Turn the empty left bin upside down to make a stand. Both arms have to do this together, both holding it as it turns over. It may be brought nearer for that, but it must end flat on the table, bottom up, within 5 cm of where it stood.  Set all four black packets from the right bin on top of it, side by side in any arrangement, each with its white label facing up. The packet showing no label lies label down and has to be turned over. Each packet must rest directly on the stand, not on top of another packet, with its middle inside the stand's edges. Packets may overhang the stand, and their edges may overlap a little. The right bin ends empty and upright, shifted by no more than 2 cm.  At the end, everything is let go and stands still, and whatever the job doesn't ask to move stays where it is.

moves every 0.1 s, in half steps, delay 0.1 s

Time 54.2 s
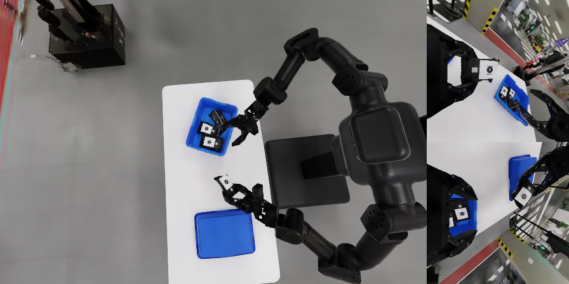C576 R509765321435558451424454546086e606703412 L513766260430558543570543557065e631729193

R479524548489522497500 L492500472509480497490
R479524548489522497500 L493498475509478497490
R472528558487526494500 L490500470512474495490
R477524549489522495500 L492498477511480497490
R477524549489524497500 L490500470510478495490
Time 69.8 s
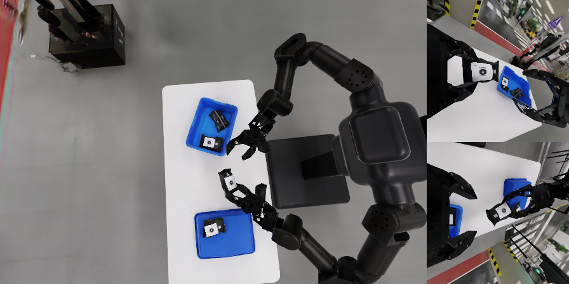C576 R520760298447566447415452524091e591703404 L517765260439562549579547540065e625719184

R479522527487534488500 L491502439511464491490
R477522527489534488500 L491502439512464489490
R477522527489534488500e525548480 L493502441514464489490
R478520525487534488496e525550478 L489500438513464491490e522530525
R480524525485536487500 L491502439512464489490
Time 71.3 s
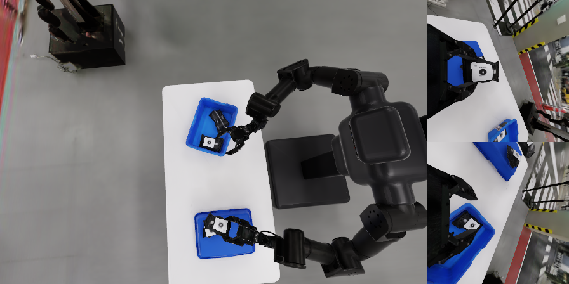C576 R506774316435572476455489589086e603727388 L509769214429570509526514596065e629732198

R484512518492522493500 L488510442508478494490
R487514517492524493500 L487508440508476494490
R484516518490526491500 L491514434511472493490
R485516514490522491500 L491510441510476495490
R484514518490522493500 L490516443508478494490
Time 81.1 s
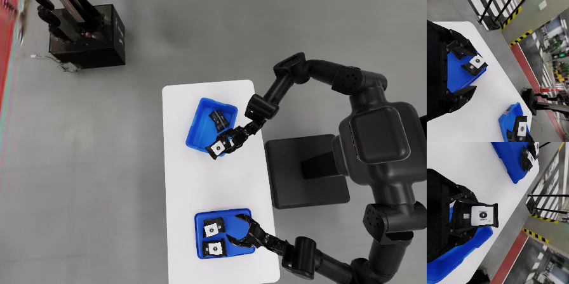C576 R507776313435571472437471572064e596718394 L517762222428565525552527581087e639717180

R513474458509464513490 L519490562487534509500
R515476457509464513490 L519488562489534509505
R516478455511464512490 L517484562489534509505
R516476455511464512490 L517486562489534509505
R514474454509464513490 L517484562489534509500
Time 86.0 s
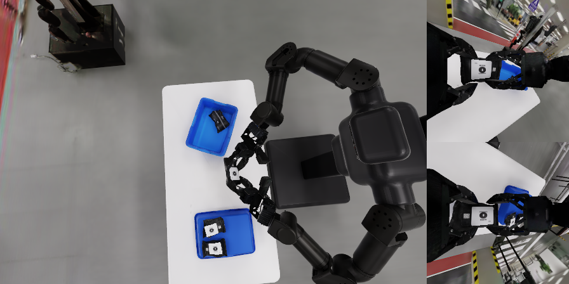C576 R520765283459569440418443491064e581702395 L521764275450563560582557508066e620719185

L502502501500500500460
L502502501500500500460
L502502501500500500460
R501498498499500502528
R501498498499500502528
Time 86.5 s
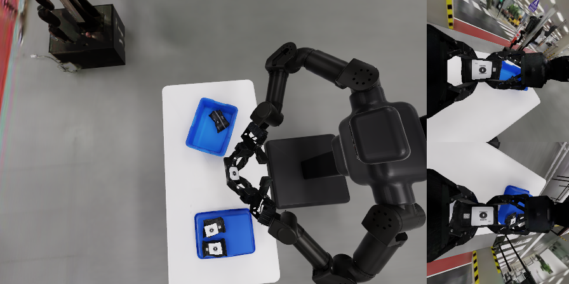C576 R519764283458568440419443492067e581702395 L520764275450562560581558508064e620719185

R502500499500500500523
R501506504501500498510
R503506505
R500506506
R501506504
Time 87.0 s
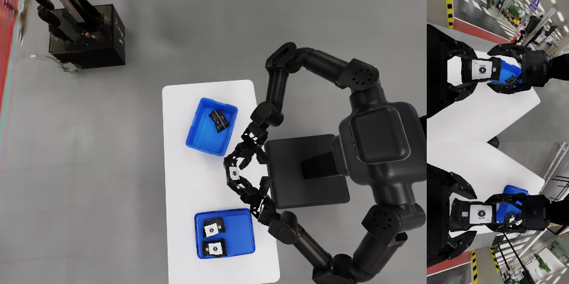C576 R519764282458568439419442492091e581702395 L521765275450563560582557508064e620719185

R501504502
R501504502
hold
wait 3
R514480517
R525460535
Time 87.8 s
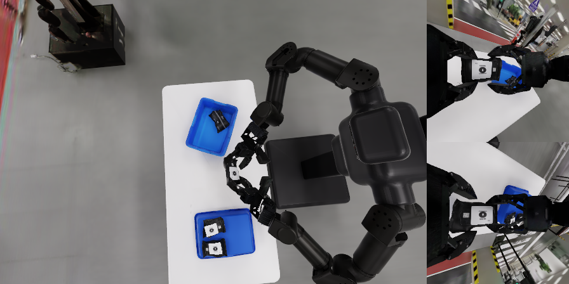C576 R521764284459568440418443491091e582701397 L521764275450563560582557508064e620719185

R515464527
R507468538498510501500 L502500486503492497490
R511468553494518498500 L506500475506484495490
R512474550496516499500 L507502477504486495490
R499496546495524496500 L512504468507478492490
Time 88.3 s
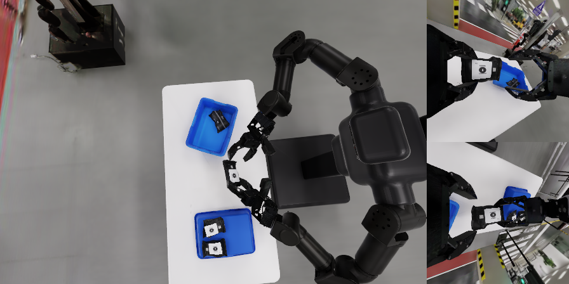C576 R524756295454567442417444500091e589697405 L521764271447563557582555515063e624719184

R490510547492534493500 L513502450511468491490
R488518555492538493500 L517504443514464489490
R488518553492536493500 L517504443512466489490
R488518553490536493500 L517504443512466489490
R486518554490538493500 L518502441512464489490
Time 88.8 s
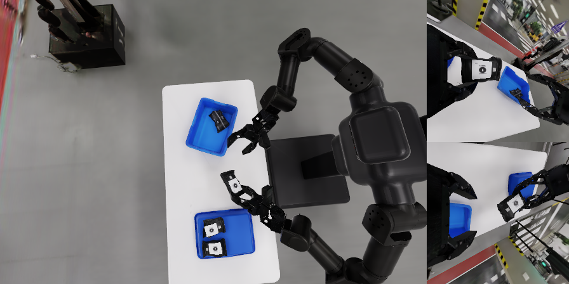C576 R521760308441566454419450532091e595699408 L524764257437562546577545545063e633719182

R485520556492538493500e531530501 L519504443514464489490
R485520556492538493500e532532499 L517502444514464489490
R488522553490538491500 L517504443512464489490
R486522554490538493500 L515502442512464489490
R484518554490538493500 L516504440514464489490
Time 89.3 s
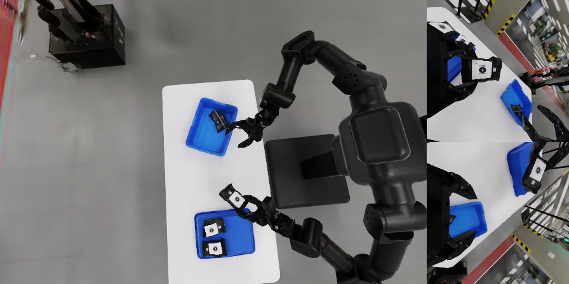C576 R517764322432567471433459562091e602705409 L528764242430564531561532572063e644723186

R488522555490538493500 L517504436513464491490e542534542
R484518554492538493500 L519510431514464489490
R486520552490538493500 L520512429514464489490
R491510531493522496500 L512506453508478494490
R493512529495520496500 L513508456506480494490
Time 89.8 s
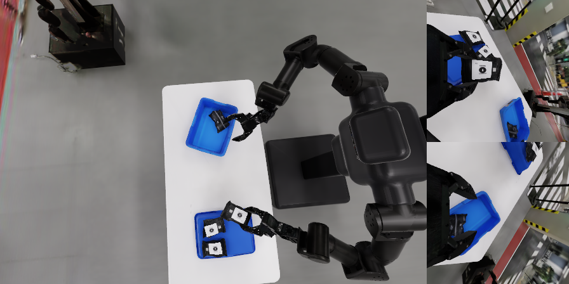C576 R514769335430570487453468582091e606710407 L532766227428567518540520589063e652730195

R488512538493528496500 L515514442509472492490
R490512533495524496500 L513512450508476494490
R490512533495524496500e512524487 L515514450508478494490
R489512536491528495500 L517518436509474492490
R490512534493524496500 L515518442509476492490
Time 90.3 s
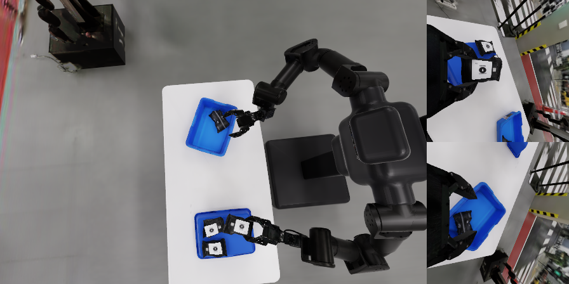C576 R512772344431572499472474592091e609714405 L535769213429570507521512597063e654734202

R489512536493524496500 L515516442509476492490
R488514538493528496500 L517516436511472493490
R490512534495524496500 L513514443508476494490
R491512529493524496500 L512520445508478494490e492508512
R490514534491528495500 L514526439509474492490
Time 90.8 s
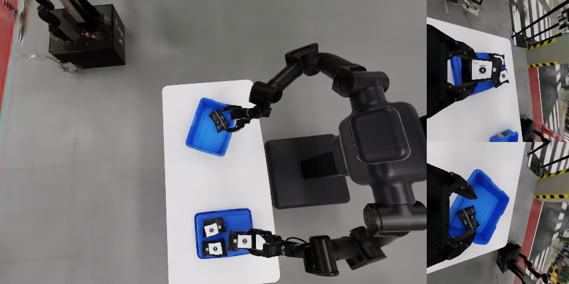C576 R510776353435575510492480598091e610718402 L538772199433574498502504600063e654737207

R491514529493524496500 L515526444509476492490
R493518523493526496500 L506542473505488497490
R494522519491532495500 L503564489502494499490
R497518511493524496500 L511562499
R497522503494526494500 L510532503e514492489
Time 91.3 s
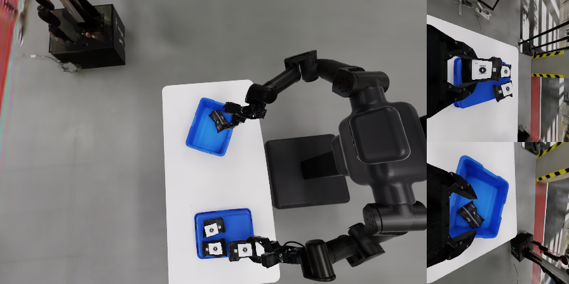C576 R508781359442579520514486598091e610724396 L540783191436576494490500600063e655738210

R495528503492534493500 L504510501e507492483
R495534494489536495500 L504506499
R495534496489538495500e496540436 L504506501
R497534495489538495500e493538433 L504504501
R495534494487538494500 L502504501
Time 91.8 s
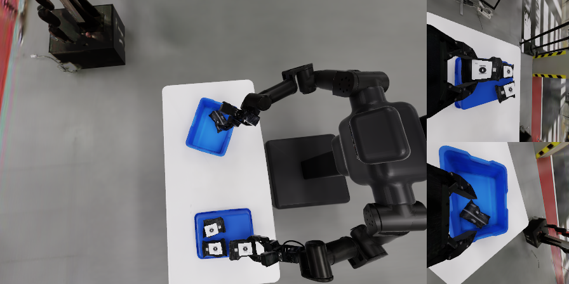C576 R509790360455584531545491589091e609732384 L540783191436576494490500599063e656737209

R495534496489538495500
R495532496489540495500
R496534493490538493500
R495532494490536493500 Le504494487
R495516496492522498500 Le505492485
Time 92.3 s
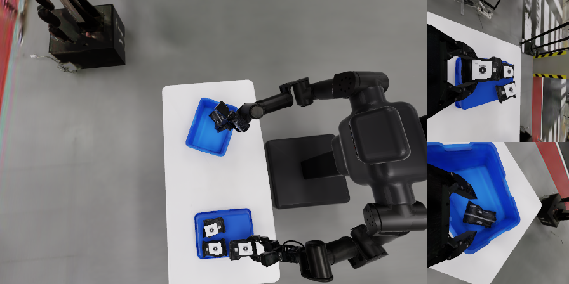C576 R509800360473589536572494569091e606736371 L540784192436576494490500599063e656737208

R494512498494518498500 L503502497
R496516501495522496500
R495516496495520496500
R493510496496516499500
R495510496496514499500e482492499
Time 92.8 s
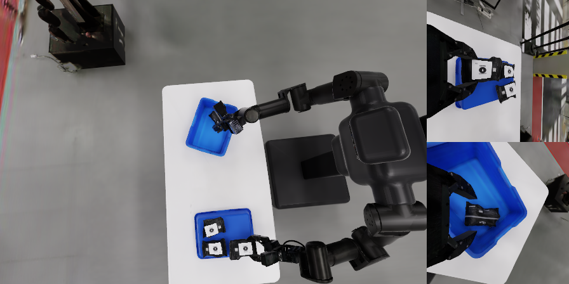C576 R509804360481591536582495557091e602737364 L541784191436577494490500600063e657736207

R497510497496514499500e480490502
R495508503499514498500
R496508499497514497500 Le502492486
R495502496498508499500 Le502492486
R494496498
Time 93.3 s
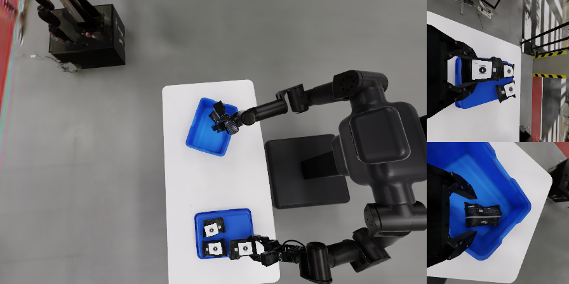C576 R509807360487593535588494548091e599736363 L541784191436577494490500599063e657736206

R494496498
R494496498
R496496499
R496496499
hold
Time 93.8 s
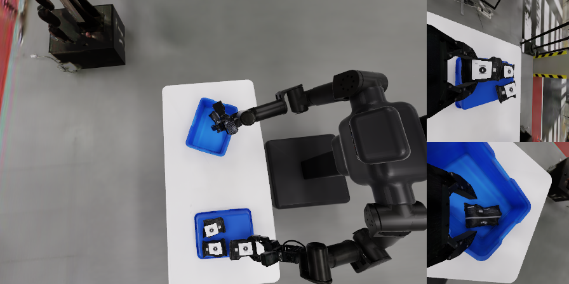C576 R509807360487593536588494548091e599736362 L541784191436577494490500599063e657735205

hold
hold
hold
R499506502 L499504502
R499510504502498501500 L500510500
R500514506 L500512500
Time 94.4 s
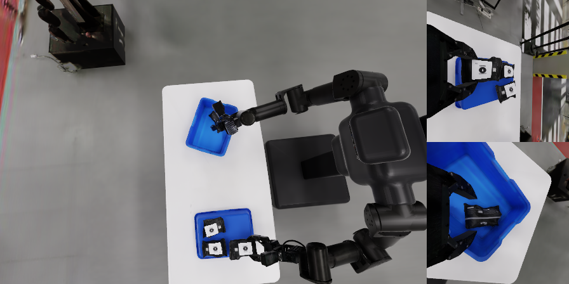C576 R508807360486592536588495548091e599735363 L540785191436576494490500599063e657735205

R500516506 L501512498
R500516508502498501500e495494517 L500512500
R500510506e494492521 L502508501
R499508510 L502508501e503494489
R498512508 L500510500e503492489
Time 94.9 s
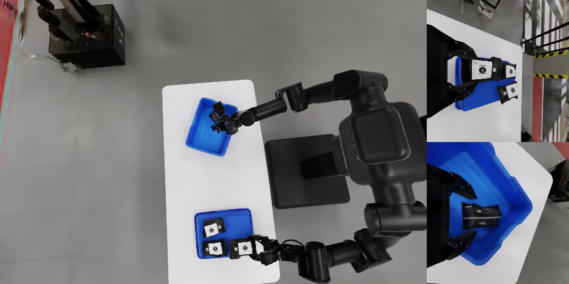C576 R508810361485592536587495549091e598735365 L540787191436576494490500599063e658735205

R500514508502500501500 L502514499
R500514508504498501500 L502512501
R500516506 L500512500
R501512504 L500508500
R501506502e494494513 L502510501
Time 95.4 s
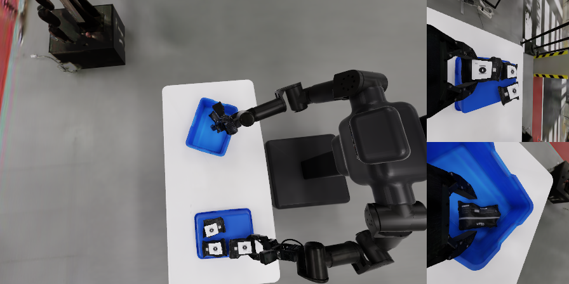C576 R508813363484591538587495549091e597734365 L541790191436577494490500599063e659734204

R500504500e492492514 L500512500
R499506504 L500516500
R499506502 L500514500
R501510502 L501508498
R500512500 L502504501
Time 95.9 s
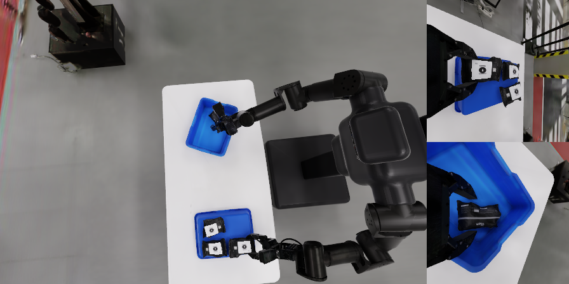C576 R507815363484591538587495549091e596733366 L540793191436577494490500599063e659734204

R502508501
hold
hold
hold
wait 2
R500502500500500500460 L500498500500500500518
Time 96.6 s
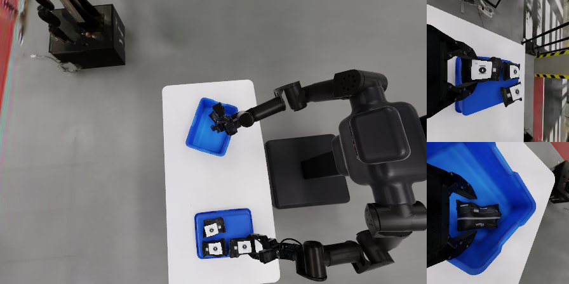C576 R507816363484591538587495549091e596733366 L541793191436577494490500599063e659734204

R500502500500500500460 L498498499500500500518
R500500500500500500460 L500500500500500500516
R502502501500500500477 L500500500500500500507
R504502499500500500479
R502502499500500500479
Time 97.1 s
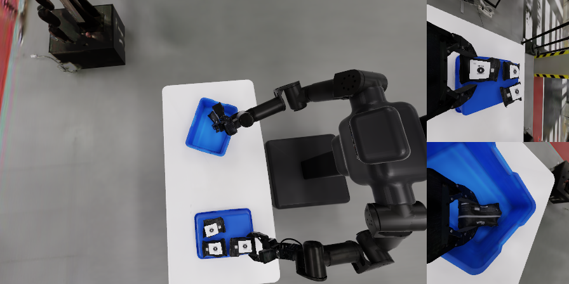C576 R507815363484591538587495549066e596733366 L541793191436577494490500599080e659734204

R502502501500500500479
hold
R502472501 L504478499
R502440501 L508456500
R498404499489492509490 L509424498
R500388500480484517490 L513408500
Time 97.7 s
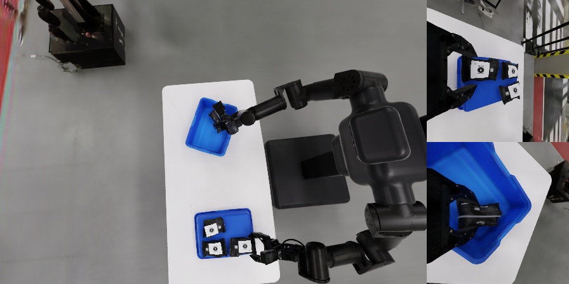C576 R508805361482592534586498552066e600733371 L543786192437578494490499600080e658734204

R506390506477480522490 L502408513509502505500
R510398501477478522490 L493418529519504508500
R512416487477480522490 L483446543524504509500e480504498
R508430475475480522490 L475466549528504511500e488498492
R511454457475478520490e541482546 L480484546529506507500
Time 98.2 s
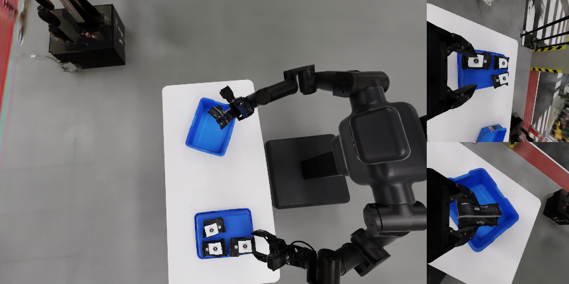C576 R510782357461592506572526564066e613731388 L541769202433574510495482598080e655736205

R506464452477480520490e537484538 L477484547529506507500
R511474443478480518490 L476484551529506507505
R509474442475480520490 L477482554531506507505e497494489
R509474442475478520490 L477482556531506507506e504488480
R509474442475478520490 L483492549530506505500
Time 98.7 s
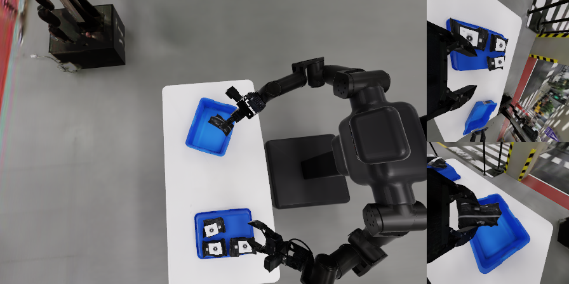C576 R512775341446581477552553567066e622728394 L536764216430563534503455589085e652736205

R507474442476480518490 L483490556530506505500
R509474442476480518490 L479486556529506507500
R507472442475480520490 L476484558531508507500e496496493
R507474442475480520490 L479484556531508507500e497496491
R507478444475480520490 L483490556530506505500
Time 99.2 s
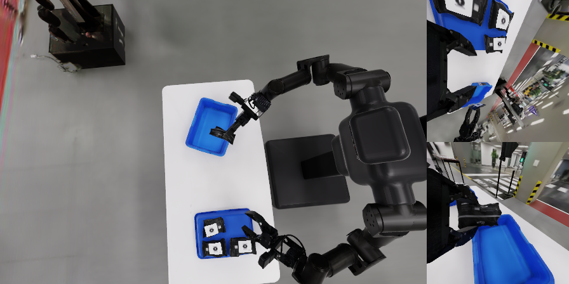C576 R513767325441562448528576559066e627728396 L530760230429546553512433573087e651737205

R507478442476480518490 L480488559532506505500
R508478440476480518490 L478484558531508507505
R505474437475478520490 L477484556531506507505
R502472438475478520490 L479486556532506505506
R502472438475480520490 L479486556532508505500
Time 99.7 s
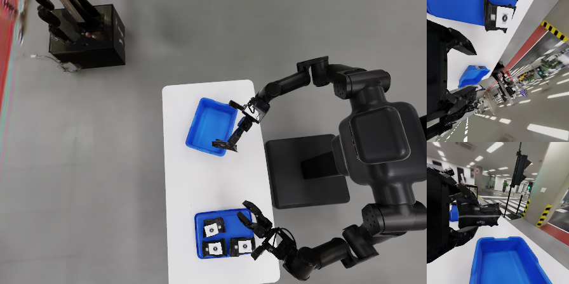C576 R516761309444537425503591542066e625729394 L526756245431524568521416551092e647739210

R502470438475480520490 L477484556529508507500
R505470437475478520490 L477486556529506507500
R501468435475478520490 L478484558531506507500
R500470437475480520490 L479486556530506505500e474504509
R497480461484488512490 L485492535518504503500e485498495
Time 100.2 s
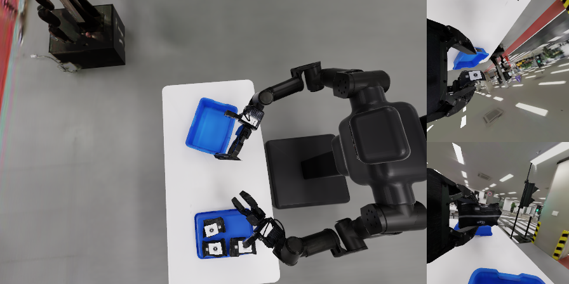C576 R518754293456508410480596519066e618732389 L520751260434499575529407524093e641742215

R499484468487490509490 L491498529514504502500
R500480466486490512490 L489494528516504503500
R501480463486490511490 L488494532516504503500
R499482470489492509490 L489494524511504503500
R497484476491492508490 L490496518510502503505e488496492
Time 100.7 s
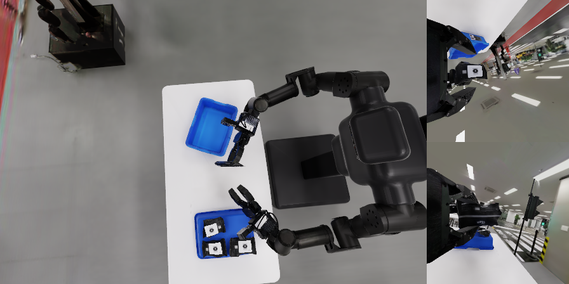C576 R519752286464495407472596506066e613733383 L518749267437488577532406511093e637742217

R496488480494494506490 L492496514508502502505e491496487
R496488484494494506490 L498500514506502500500
R498488485494496506490 L497498511506502500500
R496488484494496506490 L495496511506502502500
R499486483494494506490 L492496512506502502500
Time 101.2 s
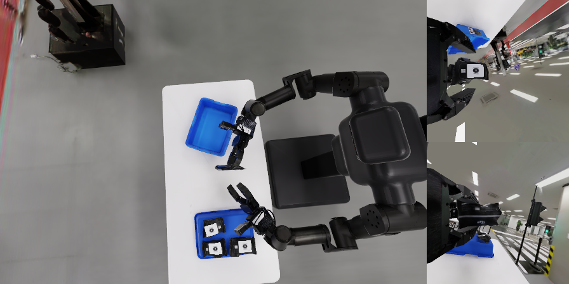C576 R520750282469488406467594499066e609734381 L517748270439482577534406505098e635742216

R495490488497496503490 L495498509e495496490
R495492494 L497500503e500496485
R497494497 L500504500
R499494498
R498494499
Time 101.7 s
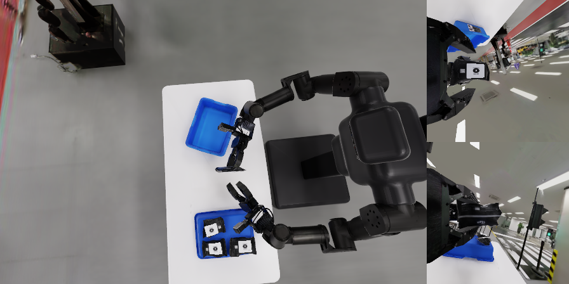C576 R519749280471487405466594497066e607734379 L516748271439481577534406503098e633741215

R498494499
R498494499
R498494499
R498496499
hold
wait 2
